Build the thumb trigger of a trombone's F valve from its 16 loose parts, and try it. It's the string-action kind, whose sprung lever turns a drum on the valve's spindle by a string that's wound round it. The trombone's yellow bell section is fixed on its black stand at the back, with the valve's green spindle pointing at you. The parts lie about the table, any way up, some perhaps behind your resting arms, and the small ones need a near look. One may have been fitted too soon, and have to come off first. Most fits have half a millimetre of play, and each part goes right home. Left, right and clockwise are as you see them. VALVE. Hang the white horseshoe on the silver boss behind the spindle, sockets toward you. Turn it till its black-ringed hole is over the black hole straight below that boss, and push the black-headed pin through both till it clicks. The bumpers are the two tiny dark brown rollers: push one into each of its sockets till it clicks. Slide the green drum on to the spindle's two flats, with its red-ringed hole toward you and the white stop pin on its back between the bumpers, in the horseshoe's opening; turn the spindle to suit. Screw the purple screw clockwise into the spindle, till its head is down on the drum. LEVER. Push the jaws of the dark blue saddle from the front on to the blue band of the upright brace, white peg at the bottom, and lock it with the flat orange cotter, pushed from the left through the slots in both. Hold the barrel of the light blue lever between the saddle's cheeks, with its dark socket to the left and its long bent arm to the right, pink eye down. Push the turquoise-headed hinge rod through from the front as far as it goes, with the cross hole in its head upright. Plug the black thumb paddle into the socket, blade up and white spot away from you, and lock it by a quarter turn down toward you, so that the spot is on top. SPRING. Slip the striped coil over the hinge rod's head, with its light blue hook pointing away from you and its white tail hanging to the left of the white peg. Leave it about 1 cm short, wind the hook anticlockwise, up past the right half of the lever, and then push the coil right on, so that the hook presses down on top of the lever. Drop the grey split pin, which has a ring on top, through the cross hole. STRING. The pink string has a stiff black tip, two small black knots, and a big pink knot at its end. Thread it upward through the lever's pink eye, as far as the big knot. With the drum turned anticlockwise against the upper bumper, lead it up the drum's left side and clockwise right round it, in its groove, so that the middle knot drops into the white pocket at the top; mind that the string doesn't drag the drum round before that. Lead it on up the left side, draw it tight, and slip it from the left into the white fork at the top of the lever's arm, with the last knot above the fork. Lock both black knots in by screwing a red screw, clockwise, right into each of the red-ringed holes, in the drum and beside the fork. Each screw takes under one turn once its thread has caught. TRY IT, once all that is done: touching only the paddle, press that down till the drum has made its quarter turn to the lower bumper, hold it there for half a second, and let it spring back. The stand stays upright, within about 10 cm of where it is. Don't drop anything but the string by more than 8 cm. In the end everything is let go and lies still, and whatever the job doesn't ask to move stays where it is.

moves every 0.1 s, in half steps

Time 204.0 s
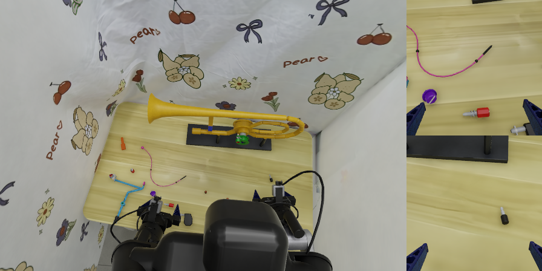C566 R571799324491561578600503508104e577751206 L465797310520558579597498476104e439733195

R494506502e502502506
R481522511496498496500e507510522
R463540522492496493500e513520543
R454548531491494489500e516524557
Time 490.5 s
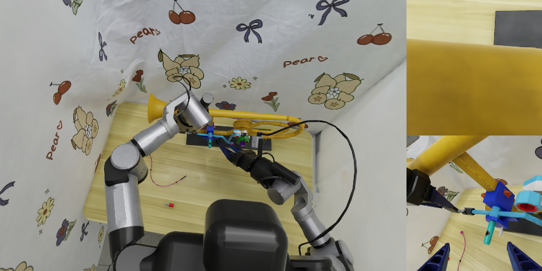C566 R523762359435530570567567532060e603749256 L481771378482595526598519498037e449699317

L508500499
L508500499
L508500499
L508500499
L508498499
L508498499
L508500499
L506500500498500494490
L504502502495500490490
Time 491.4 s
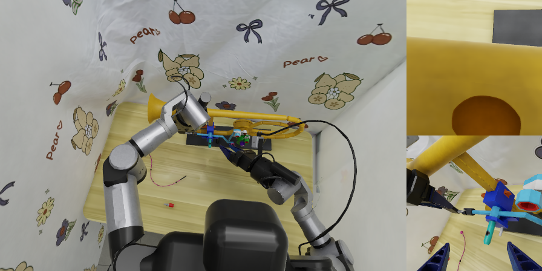C566 R523762359435530570567567532060e603749256 L480771378485596524599516498037e448699317

L502502504495498490490
L502502502497498490490
L506502502497498492490
L512502499
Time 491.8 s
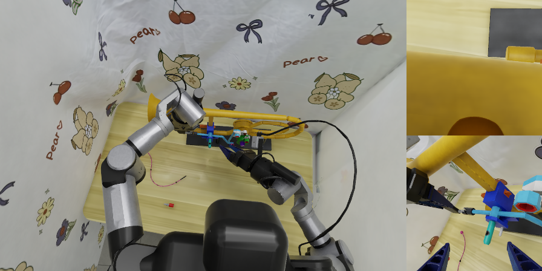C566 R523762359435530570567567532060e603749256 L480771379489597522599511499037e447699316

L514500499
L518498499
L522498501
L522498501
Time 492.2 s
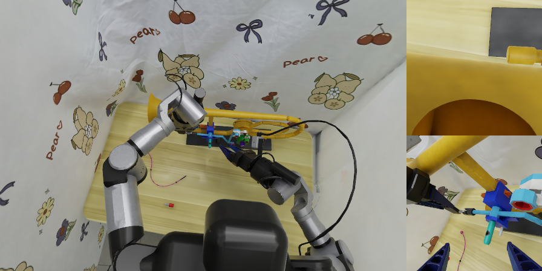C566 R523762359435530570567567532060e603749256 L480772379488597521599512501037e448700317

L500500500500500500490
hold
hold
hold
L502498502502502498490
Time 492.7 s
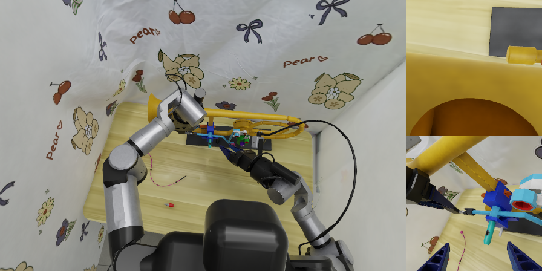C566 R523762359435530570567567532060e603749256 L480772379488597522599512500037e448700317

L502494502502502496490
L506496500
L510498499
L512500499
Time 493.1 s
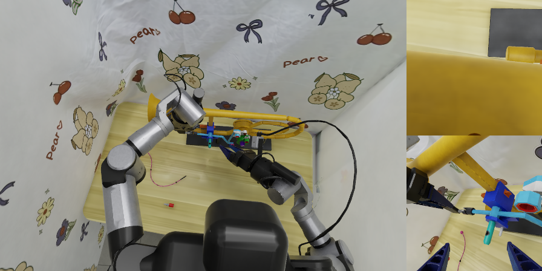C566 R523762359435530570567567532060e603749256 L480771379489597522599511500037e447699316

L516500501
L520500501
L524498500
L526496500
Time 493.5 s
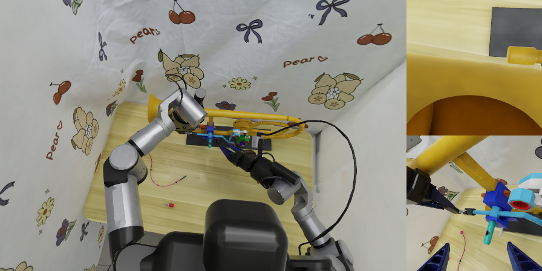C566 R523762359435530570567567532060e603749256 L480772378487597521599513501037e449700317

L500500500500500500490
hold
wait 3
L506500500500496500490
L508500499502492500490
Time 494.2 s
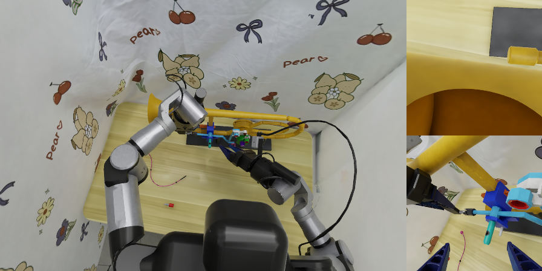C566 R523762359435530570567567532060e603749256 L480772378487597521599513504037e449700317

L508498499502498496490
L508498501499506492490
L508500501500508496490
L510500501500510500490
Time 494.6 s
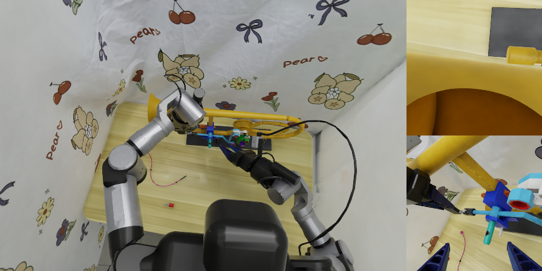C566 R523762359435530570567567532060e603749256 L480772378489597521599512501037e448700317

L510498499500506506490
L510498499501500508490
L508498499500498502490
L508498501502496494490
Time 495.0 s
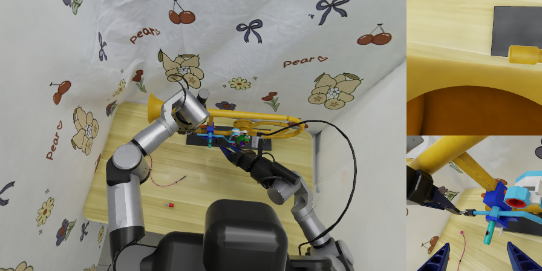C566 R523762359435530570567567532060e603749256 L480772378485597521599515501037e450700317

L508498501502498494490
L508498499
L508498499
L508498499
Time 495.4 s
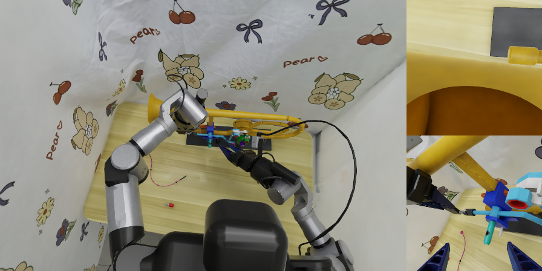C566 R523762359435530570567567532060e603749256 L480772378486597521599514501037e449700317

L508500501
L508500501
L508498499
L508498499
L506498500
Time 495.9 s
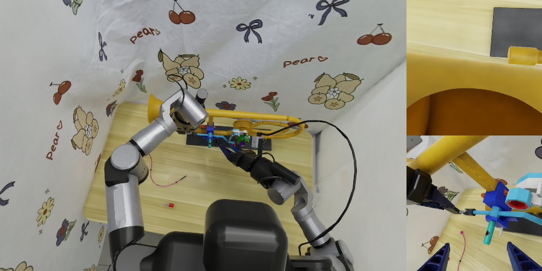C566 R523762359435530570567567532060e603749256 L480772378486597522599514501037e449700317

L502498500
hold
hold
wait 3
L502502502499502492490
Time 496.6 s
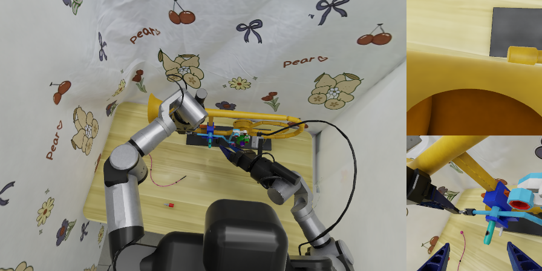C566 R523762359435530570567567532060e603749256 L480772378488597521599512501037e448700317

L500504502501504486490
L504502502501502488490
L510502501499502492490
L514500501
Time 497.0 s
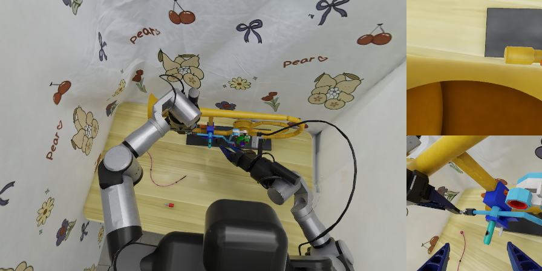C566 R523762359435530570567567532060e603749256 L480773379494597521600507500037e445700316

L518500499
L520498499
L500500500500500500490
hold
L500500500
hold
L502498500
L502498500502502496490
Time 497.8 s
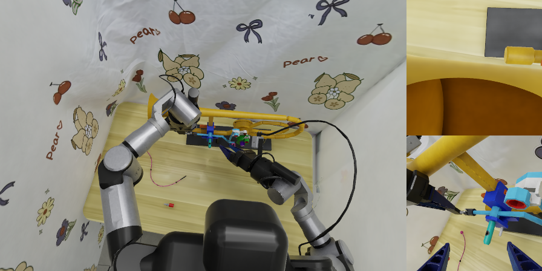C566 R523762359435530570567567532060e603749256 L480773379494597522600506500037e445701316

L506498500
L510500499
L514500499
L518498499
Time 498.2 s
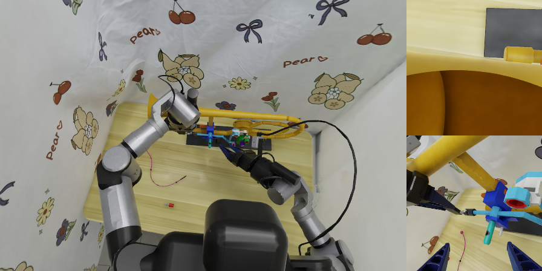C566 R523762359435530570567567532060e603749256 L480773379494597522600506500037e444701316

L520498499
L524498500
L526498500
L500500500500500500490
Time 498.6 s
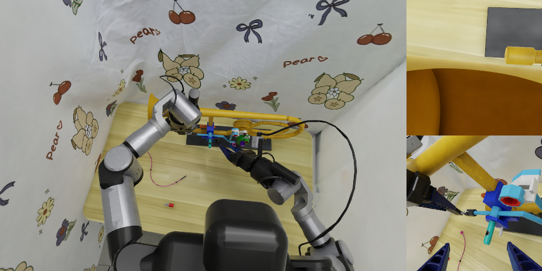C566 R523762359435530570567567532060e603749256 L480774378493597521600507501037e445701316

hold
hold
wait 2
L506500500500496500490
L508502499500492500490
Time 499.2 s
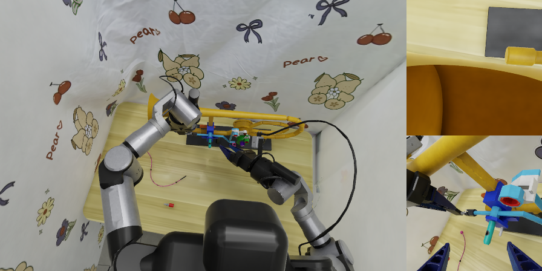C566 R523762359435530570567567532060e603749256 L480774378493597521600507503037e445701316

L508500499500498496490
L508496501501504492490
L508498501500508496490
L510498501500512502490
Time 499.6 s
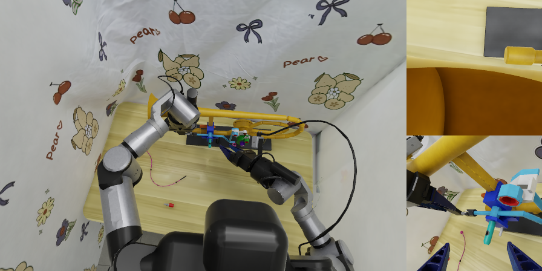C566 R523762359435530570567567532060e603749256 L480774379495598521600505500037e444701316

L510498499500506506490
L510498499501500510490
L508498499500498502490
L508496499501498492490
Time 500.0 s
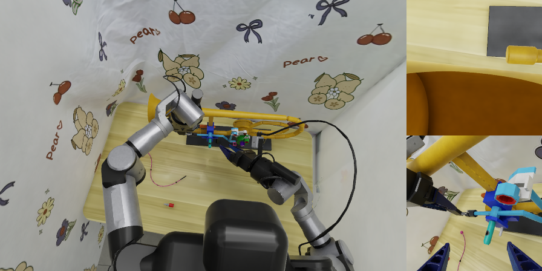C566 R523762359435530570567567532060e603749256 L480774378491597521600509500037e447701316

L508498499501498492490
L508498499
L508498501
L508498501
L508498499
L508498499
L508498499
L508498499
L506498500
L502498500
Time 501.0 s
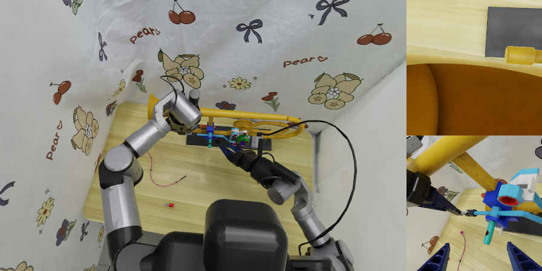C566 R523762359435530570567567532060e603749256 L480774378493597522600507501037e445701316

hold
hold
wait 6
R498506498509496489500 L502496502500500502490
R496512498521492477500 L500494502500500504490
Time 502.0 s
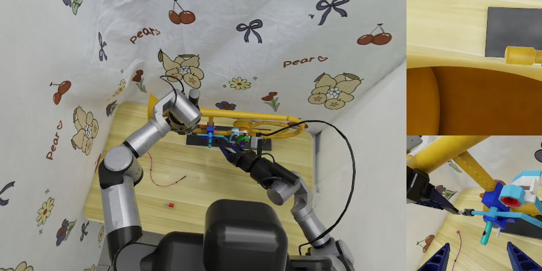C566 R523763359436531570570561537060e603749256 L480773378493597521600507501037e446701316

R492514497524490474500 L502488500501500512490
R492514497524490474500 L504482500501500516490
R494516498524490474500 L504480500501500516490
R494514496525490476500 L504480502501500516490
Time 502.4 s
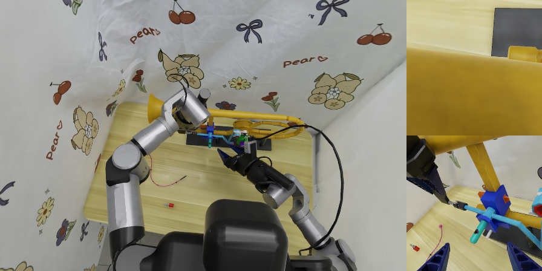C566 R522765359437529572577538552060e604748255 L481770378483596522598518501037e451699317

R494516496524490474500 L496486502501500512490
R494518496524490474500 L486492501
R494518498522492475500 L486496501
R496518496522492475500 L486500501
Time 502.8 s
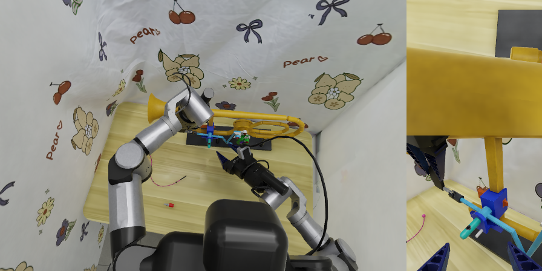C566 R521768359438528573578512562060e604748255 L480768379480595523598520500037e453697317

R494516494525490476500 L490502499
R496518496524490474500 L492502499
R496520496522492475500 L492502499e496488500
R494518496522492475500 L490500499e496486500
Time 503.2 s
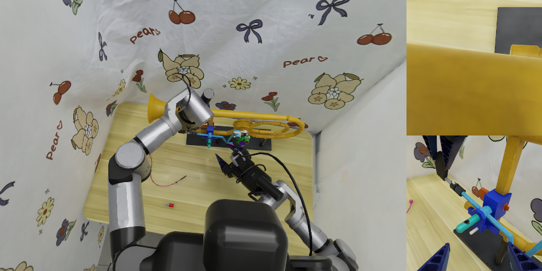C566 R520771359438527574573484567060e604748254 L480769378480595522598520500037e453697317

R492518497522490475500 L490496505
R494516496525490476500
R496516498524492474500
R496520496522492475500
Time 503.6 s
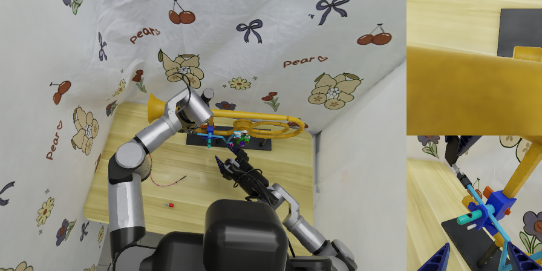C566 R519774358438525575563458566060e604749254 L479769379479595522598521500037e453696317

R492516497523490477500
R494520496522490475500
R494518496524490474500
R494516496524492474500
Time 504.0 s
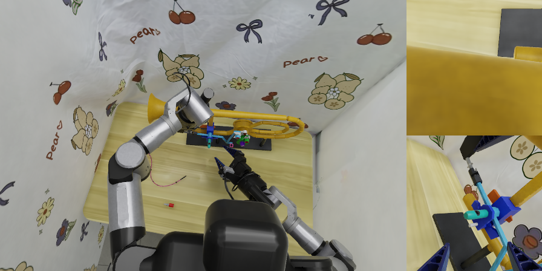C566 R518777358437523575547435560060e603750253 L479769379479595522598521501037e453696317

R494518496521492477500
R494514496517492483500
R496512498515494485500
R496512498515496485500 Le496488500
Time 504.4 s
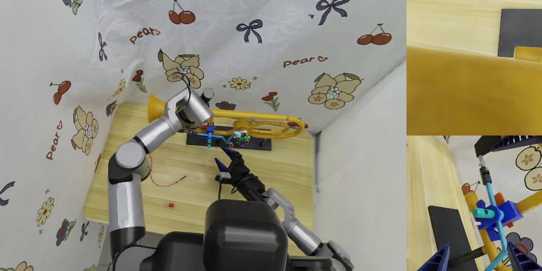C566 R517780358437522574534422552060e601751252 L479769378479595522598521501037e453696317

R496512496515494483500 Le496488500
R496512498515494483500 L496498502
R498508500509496491500
R498504498
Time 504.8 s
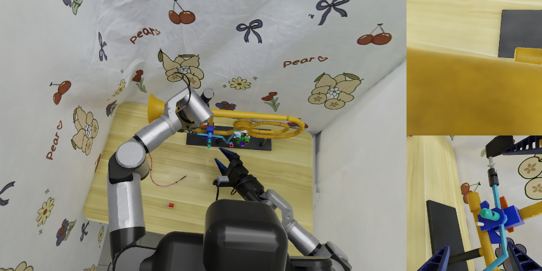C566 R517781358436521574526415546060e600751252 L479769379479595522598521501037e453695317

hold
hold
hold
hold
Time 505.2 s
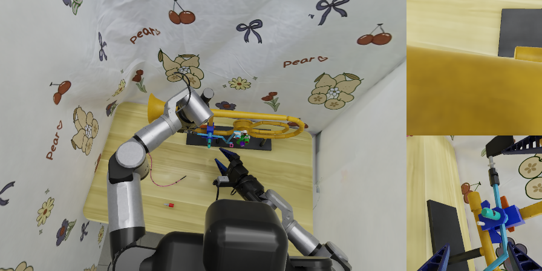C566 R517781357436521574526415546060e600751252 L479769379479595522598521501037e452695317

hold
L502500500500504496490
L502502500500506494490
L502504500499506492490
L504504500499508492490
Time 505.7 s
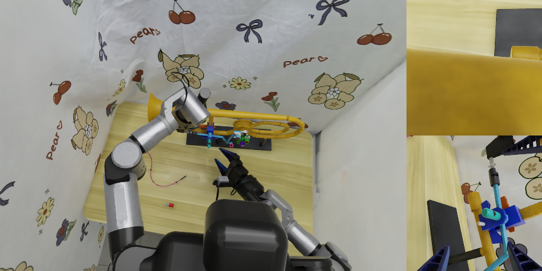C566 R517781357436521574526415546060e600751252 L479769379484596523598518497037e450695317

L502502500500504496490
hold
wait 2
L504500498
L506498498
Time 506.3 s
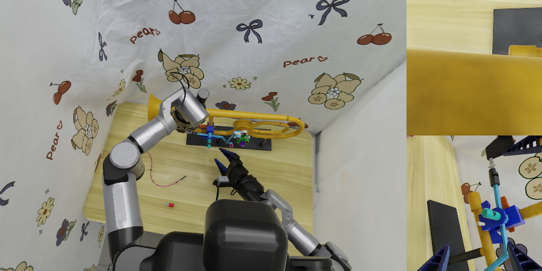C566 R517781357436521574526415546060e600752252 L480769379485596523599516496037e449695317

L506500498
L506500500
L506500500
L504498500
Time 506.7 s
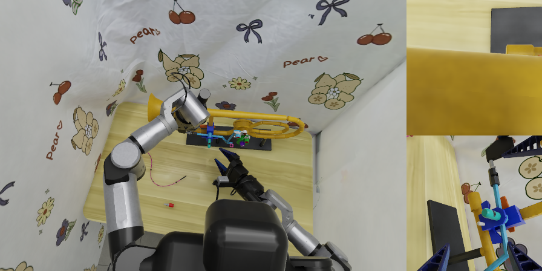C566 R517781357436521574526415546060e600752252 L481769378485596523599516496037e449695317

L506498500
L506498500
L504500500
L504500502
